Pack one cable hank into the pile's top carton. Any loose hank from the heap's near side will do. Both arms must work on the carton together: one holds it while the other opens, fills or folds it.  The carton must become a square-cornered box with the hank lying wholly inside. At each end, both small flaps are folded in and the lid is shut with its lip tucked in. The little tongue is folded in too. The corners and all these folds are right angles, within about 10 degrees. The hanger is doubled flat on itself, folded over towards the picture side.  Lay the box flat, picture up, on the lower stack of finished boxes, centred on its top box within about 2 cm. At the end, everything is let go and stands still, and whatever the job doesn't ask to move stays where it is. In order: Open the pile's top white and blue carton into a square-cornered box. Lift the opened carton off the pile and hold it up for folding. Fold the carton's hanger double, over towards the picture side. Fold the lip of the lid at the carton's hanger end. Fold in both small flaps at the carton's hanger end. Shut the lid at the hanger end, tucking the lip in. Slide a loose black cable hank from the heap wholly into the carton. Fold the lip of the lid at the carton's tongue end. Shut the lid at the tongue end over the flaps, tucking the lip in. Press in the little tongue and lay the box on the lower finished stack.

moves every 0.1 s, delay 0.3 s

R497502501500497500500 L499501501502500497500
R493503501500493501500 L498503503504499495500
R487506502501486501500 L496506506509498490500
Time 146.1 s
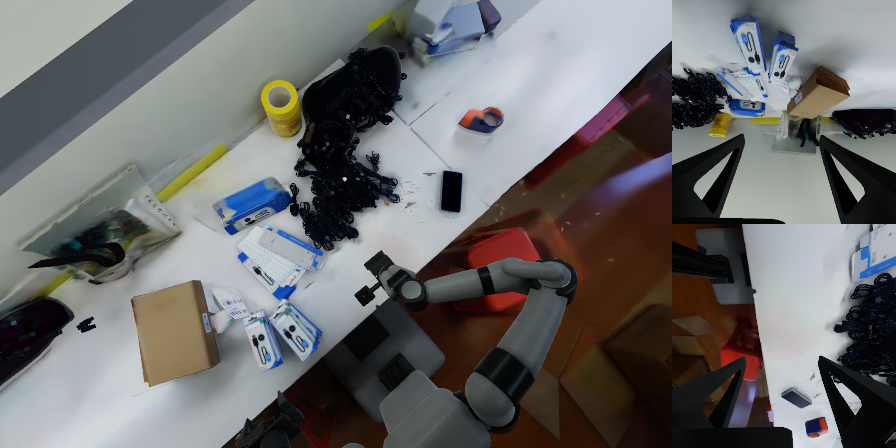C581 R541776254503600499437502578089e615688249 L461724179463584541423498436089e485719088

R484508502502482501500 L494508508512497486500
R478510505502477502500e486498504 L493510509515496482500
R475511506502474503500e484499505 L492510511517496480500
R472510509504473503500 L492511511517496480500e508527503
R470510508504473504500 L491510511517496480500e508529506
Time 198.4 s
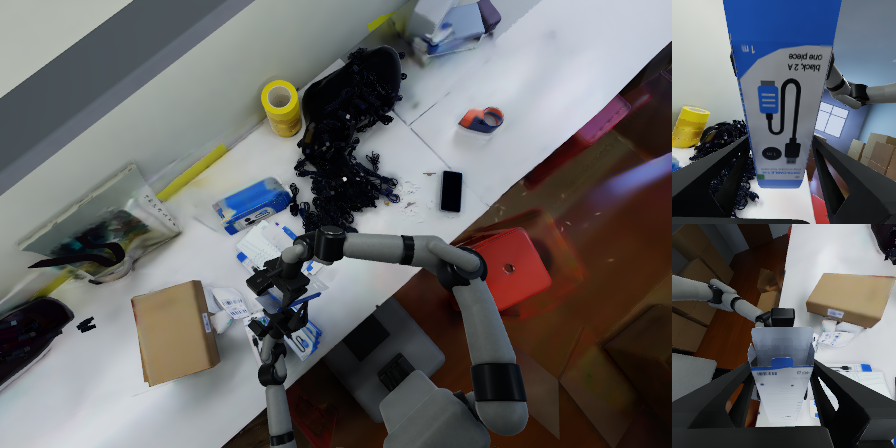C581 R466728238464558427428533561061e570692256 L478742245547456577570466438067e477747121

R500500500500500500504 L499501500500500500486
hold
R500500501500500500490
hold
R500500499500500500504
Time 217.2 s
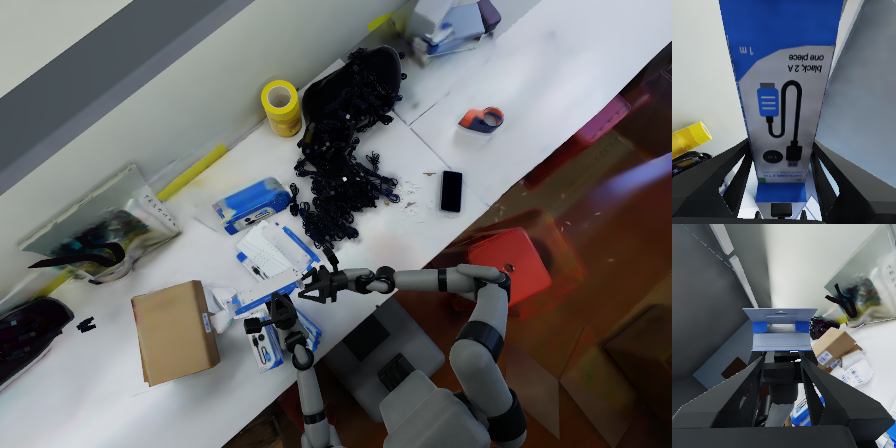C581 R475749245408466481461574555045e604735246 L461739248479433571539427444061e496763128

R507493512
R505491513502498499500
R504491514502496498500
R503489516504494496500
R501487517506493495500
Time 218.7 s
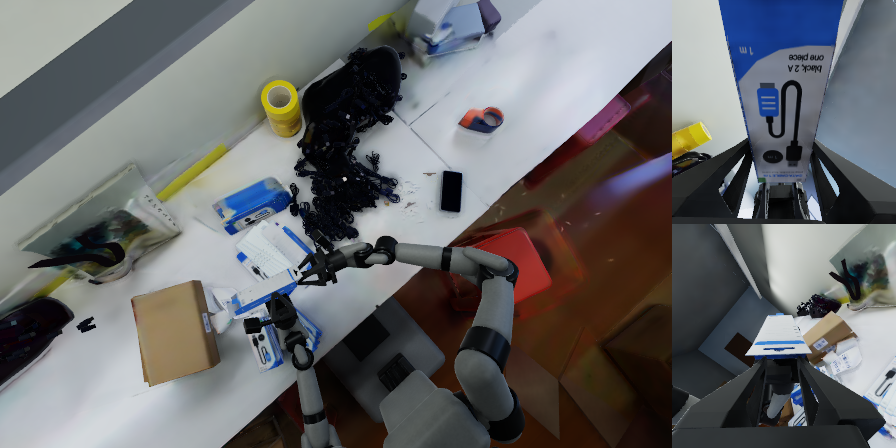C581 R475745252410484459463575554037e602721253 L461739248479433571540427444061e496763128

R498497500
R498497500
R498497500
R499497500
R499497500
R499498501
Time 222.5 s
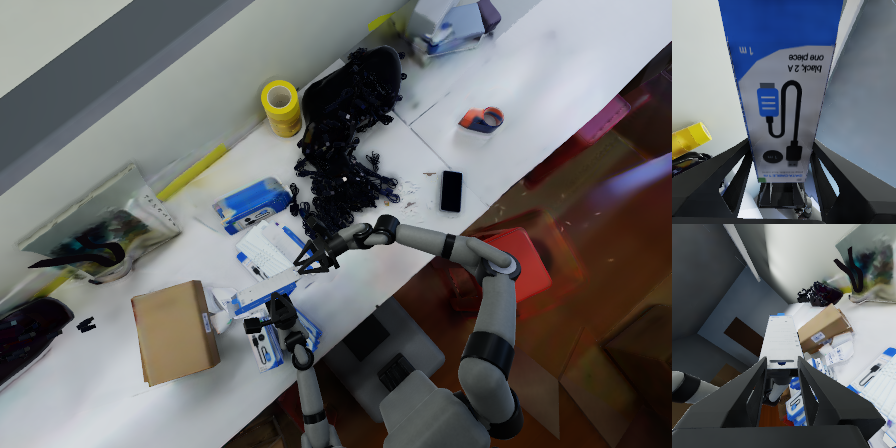C581 R477740259414494449462574556037e599713256 L461739248479433571539427444061e496763128

R504500502
R508500504499499500500
R517502509
R522503511
R526507516506501498500 L495502506496503515490
R526507517512500497500 L490505511491506531490
R523510518525498494500 L482505512488507538490
R519514519535497492500 L485501512489508537490
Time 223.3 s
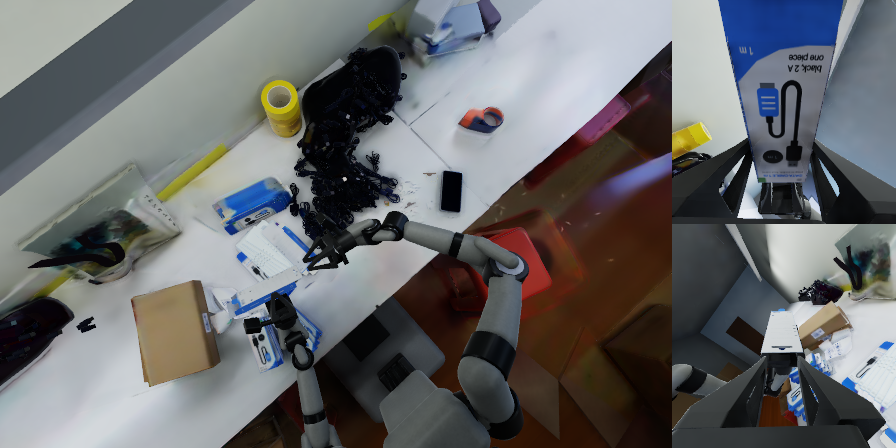C581 R485742262415495448462574556037e603711256 L461740249481433572541428444061e495762128

R514510520539497492500 L489504513489508536490
R514512520539498491500 L488506513488507535490
R516514520539497491506 L486504512489507536490
R515512521539497492506 L485502512489507536490
R515512522539498492506 L486503513489507536490
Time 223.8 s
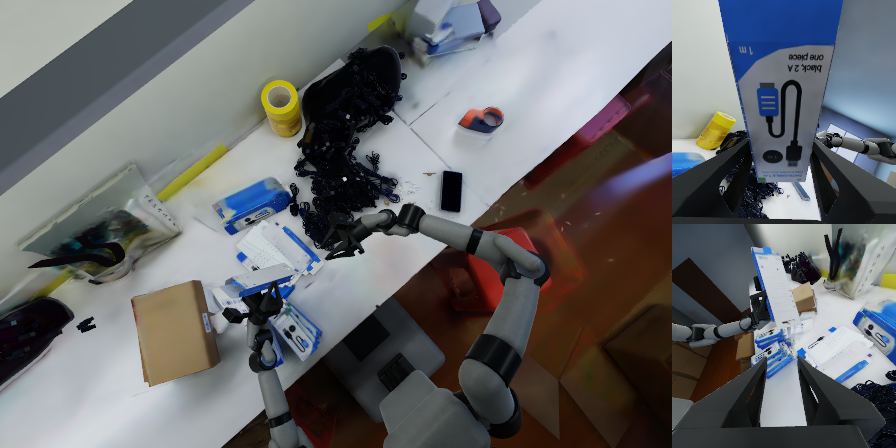C581 R496751270419534451466541585037e609701255 L457745256529453583572453449061e478750133

R515511521538497492500 L487503513489508536490
R516511522538497492500 L491506509489510534490
R515511522539498492500 L492506506489512533490
R514512520538497491500 L498510500488515532490
R511511519536496491500 L502512496488517531490
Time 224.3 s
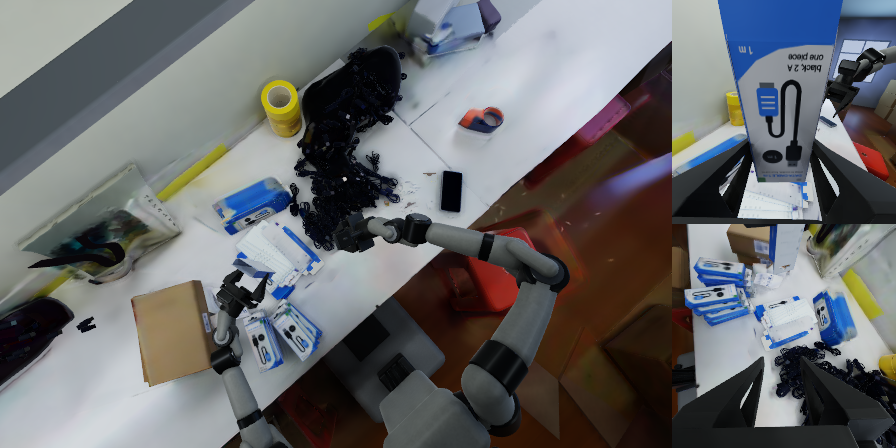C581 R504759280431570484461482590044e613692252 L450750261557502582582495444061e466735142

R505512519532491489507 L503514494488518531490
R499515516528486487507 L502516493488518530490
R489518511521480483506 L503514493488518530490
R485521509517477479500 L503514493487517530490
R478520506514473478500 L504513494487518531490
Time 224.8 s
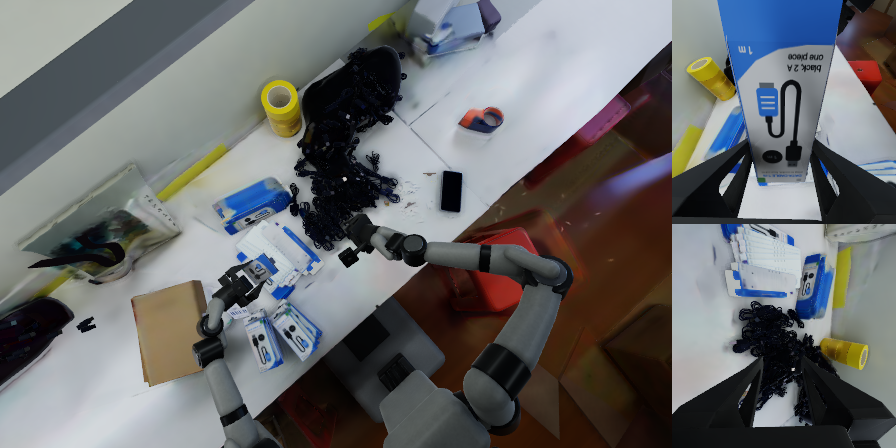C581 R511768289444579525443441558049e612691252 L450759259560555558558520421061e461721149

R474520502512471477500e465516510 L505512495488520531490
R475521503512472476505e460517509 L505508497491517525490
R473520504512472477505 L504506498492512519490
R476517503510477481506 L502505498494509514490
R478511502508481485500 L504502500496507510490
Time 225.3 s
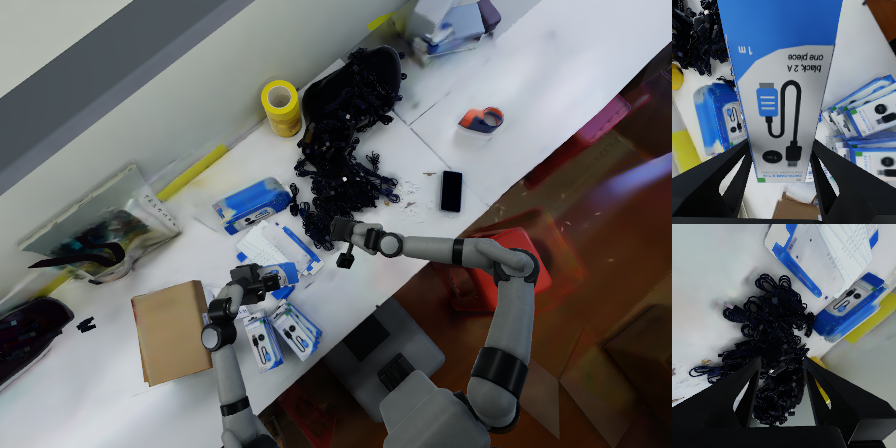C581 R505781293468590529407465507053e599697256 L450770254532592525518520404061e461713154

R483507500505486490500 L503500500498505507490
R487505500504491493500 L503499501499504505490
R491502500503494496500 L502498501499502502490
R493501501502496497500 L503497502
R495499500 L503497502e500492503
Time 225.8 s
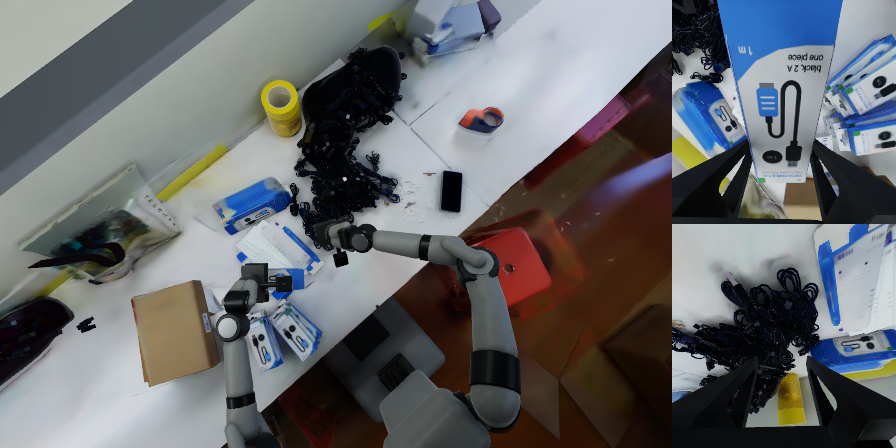C581 R498790295485593533405496471059e582702257 L451773253514598514502513401061e461710157

R496497500 L502498502e500492502
R496496500 L500497502
R496497500 L500498502
R496497500
R497498500
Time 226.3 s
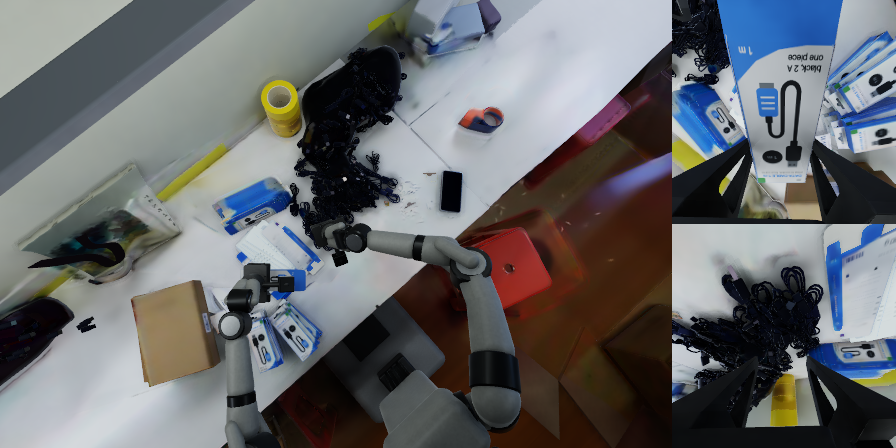C581 R497792295488593535406500466059e579703257 L451773252513599511500511401061e461709157

R498498500
hold
hold
hold
hold
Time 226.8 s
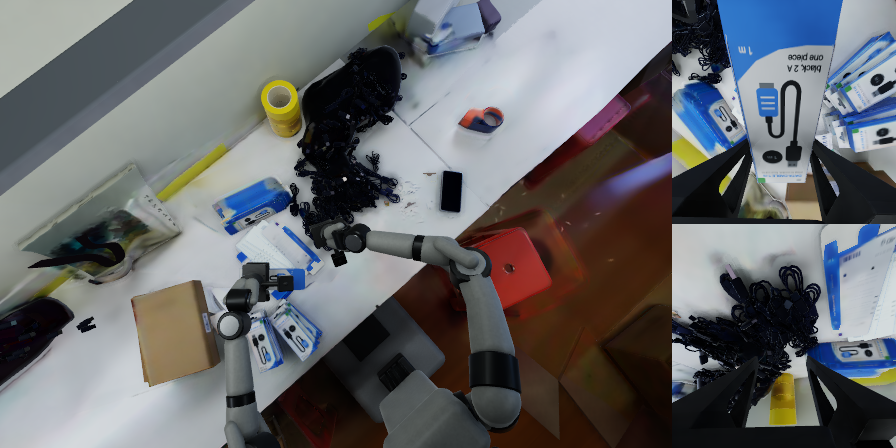C581 R496791295488593535406500466059e578703257 L451772253513598512501512401061e461708158

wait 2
R499505502
R498510503500501501500
R498520505500501501496
R498528506
R498531507499501501495
R497529506
R495523504
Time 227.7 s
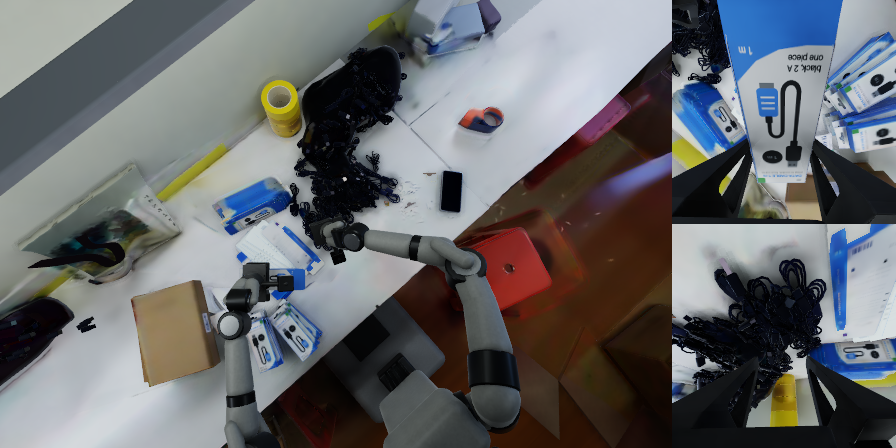C581 R496795298488592536406501467057e576705256 L451772253513598512501512401061e461708158

R495521502
R495512500499499501460
R497504498499499501460
R498500499499500501474
R498500500500500501480
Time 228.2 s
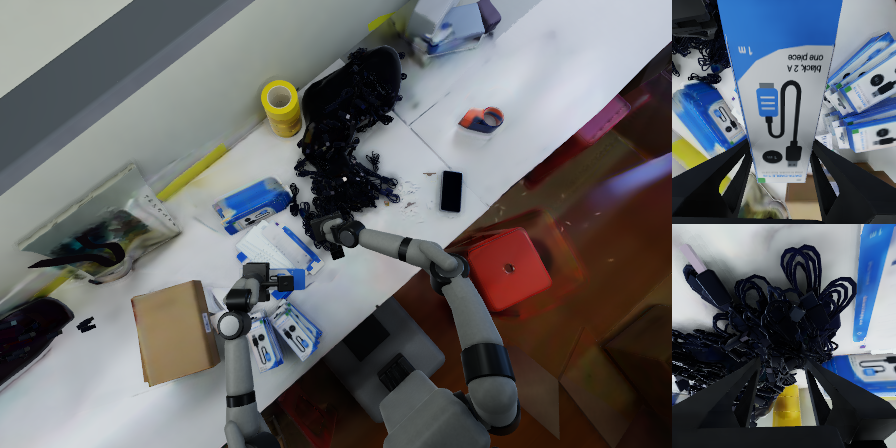C581 R495807302488593536405500468046e570713254 L451772253513598512501512401061e461708158

R498500499500500501480
R498500499500500501480
hold
hold
hold
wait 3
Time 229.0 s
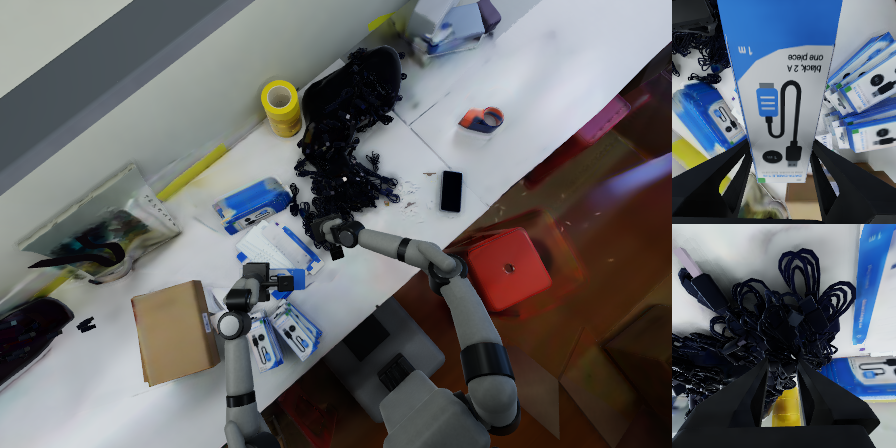C581 R495808301488593535405500468033e570713254 L451772253513598512501512401061e461708158

R501492502
R502484502
R506469499
R508456496
R510455489501494498490
R514460484502489496490
R521469471501480494490
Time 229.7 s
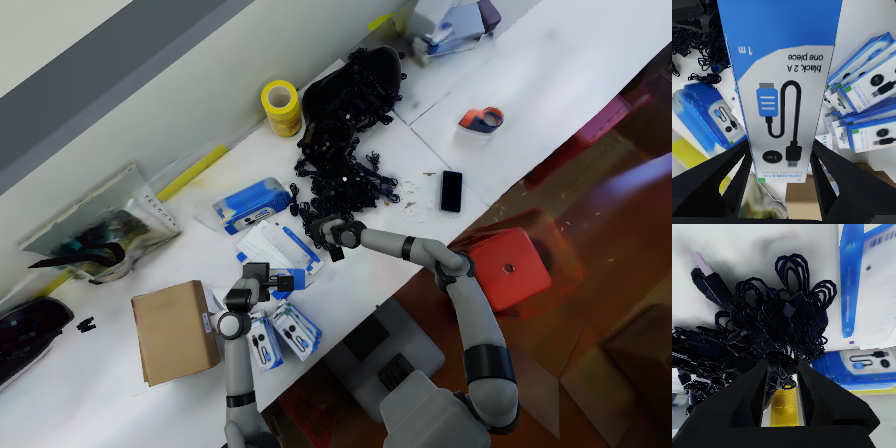C581 R494800299486593534406498467033e574709255 L451772253513598512501512401061e461708158

R522473461501472493490
R522475458501468493490
R522475460502467494490
R522475460502467494490
R523476459502467493490
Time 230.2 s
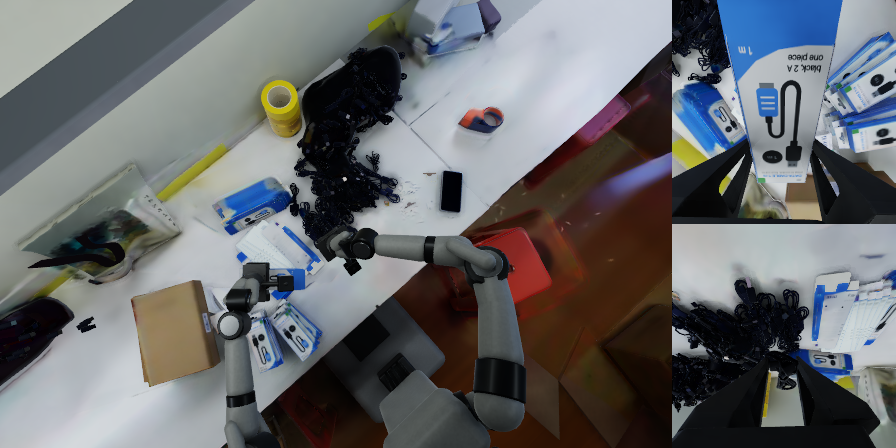C581 R500783283481594530423504437033e585693256 L451772253513598512501512401061e461708158

R522475458502467494490
R521475458502467494490
R512482471502478495490
R500488485501489497490
R498494494501493498490
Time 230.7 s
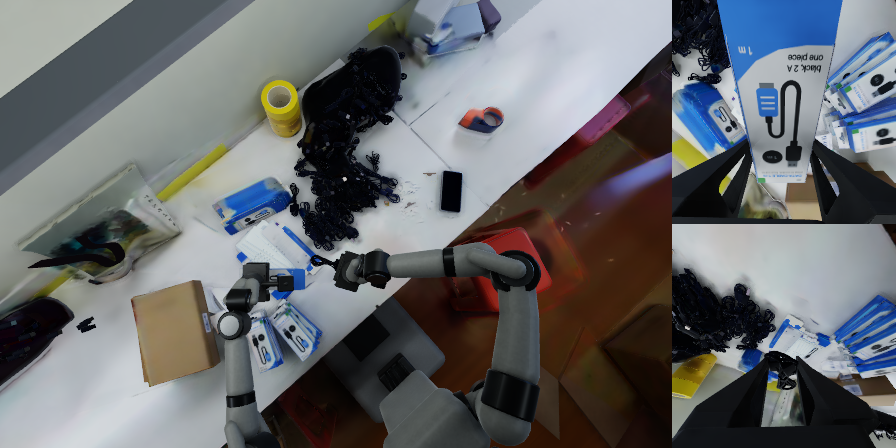C581 R509770259474595517475511404033e593681253 L451772253513598512501512401061e461708158

R498495493501494498490
R499495497501496499490
R498496497501497499490
R500498500
hold
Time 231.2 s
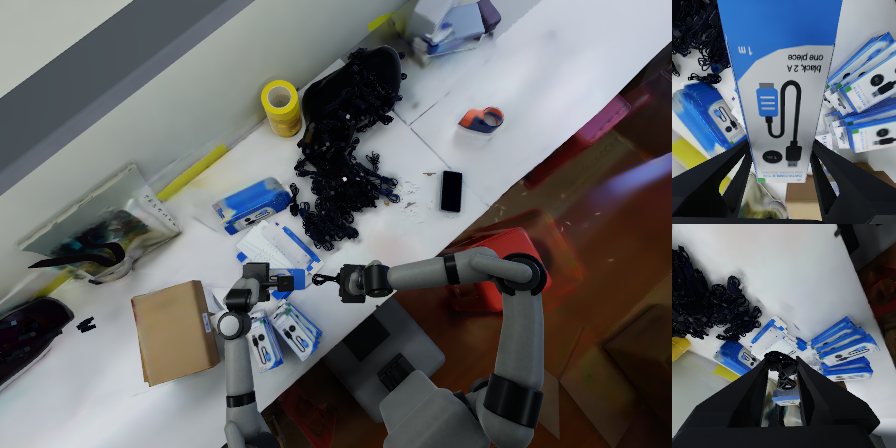C581 R509765252474596513494512401033e593677252 L451772253513598512501512401061e461708158

R501499502
R501499502
R501499501
hold
hold
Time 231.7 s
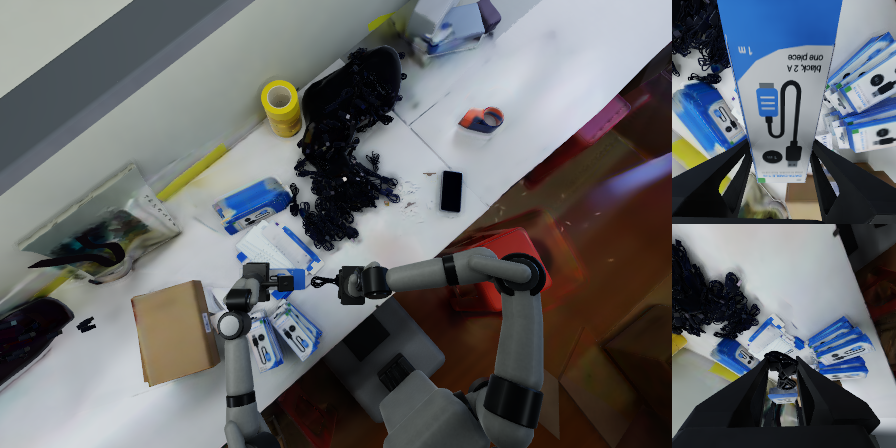C581 R509765251474596513496512401033e592677252 L451772253513598512501512401061e461708158

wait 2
R499499502
R497499503500500498490
R496498503
R495498501
R496498500499501499490
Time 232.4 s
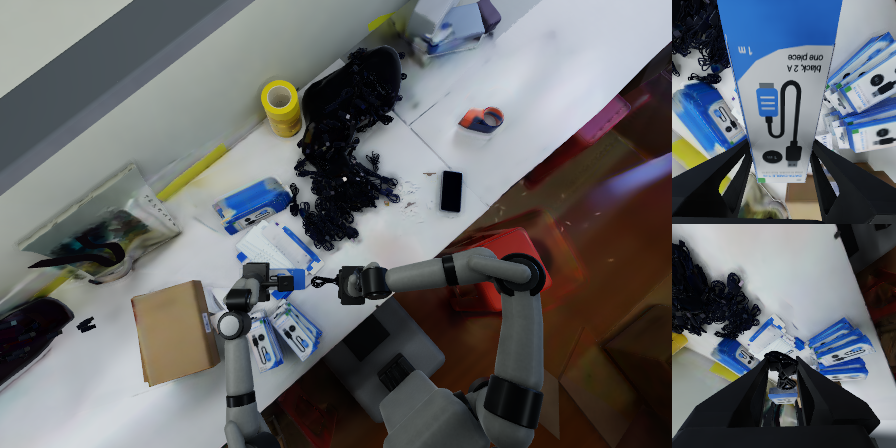C581 R509764252475596514497513401033e592677252 L451772253513598512501512401061e461708158

R497499501
R496500499
R496502499499500499490
R496502499
R496501498
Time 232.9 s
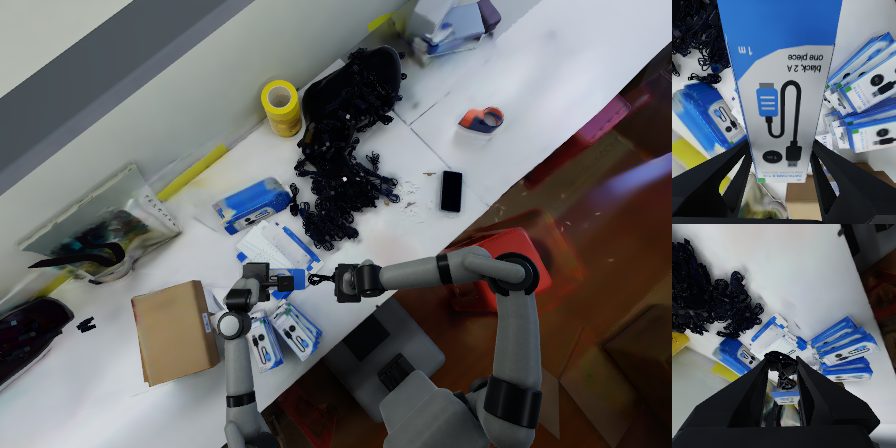C581 R507763253477596514496514401033e589677252 L451772253513598512501512401061e461708158

R496502497
R496502499
R496501500
R496500499
R496501498
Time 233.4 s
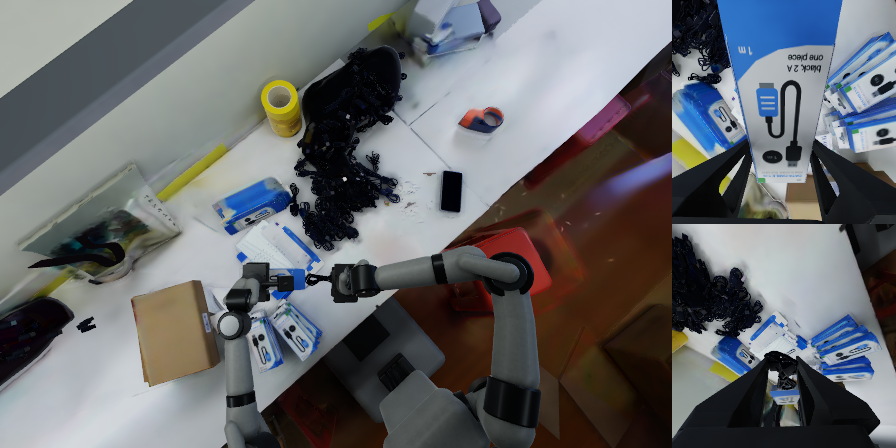C581 R504763253477596514497514401033e587677253 L451772253513598512501512401061e461708158

R496500498
R496500498
R496500499
R496501499
R496501499
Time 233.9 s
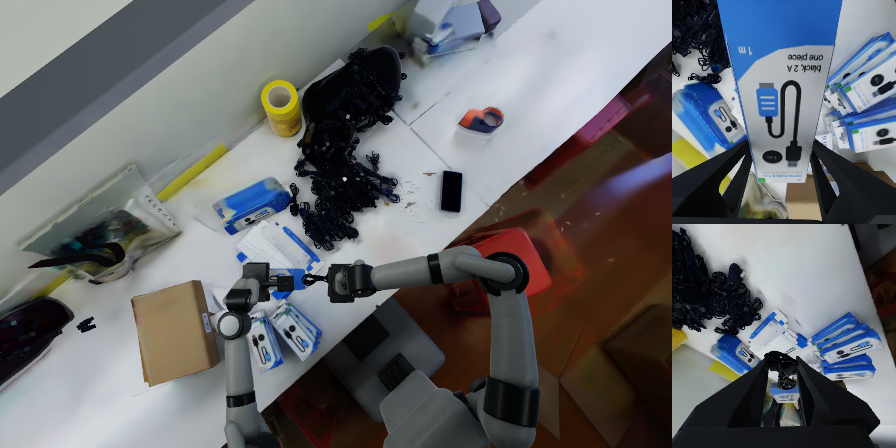C581 R502763253477596514497514401033e585677253 L451772253513598512501512401061e461708158

R496501499
R495502499
R495502499
R496502498
R498502498
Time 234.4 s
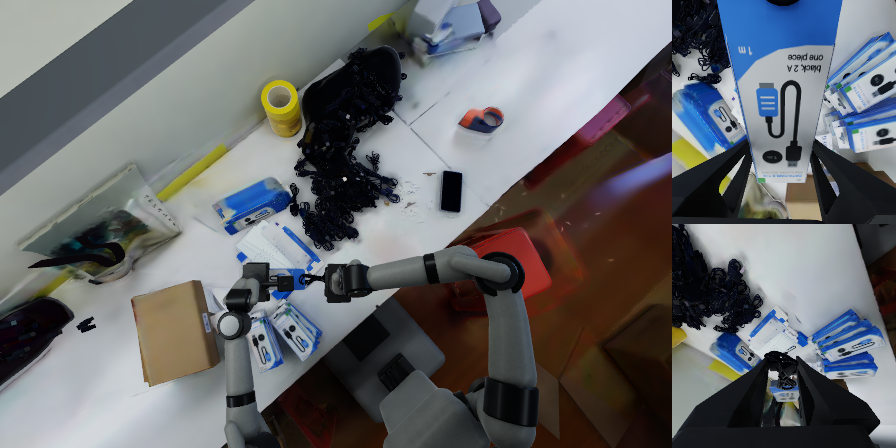C581 R500763253477596514497514401033e583678253 L451772253513598512501512401061e461708158

R500502499
hold
hold
R493502499
R486503499
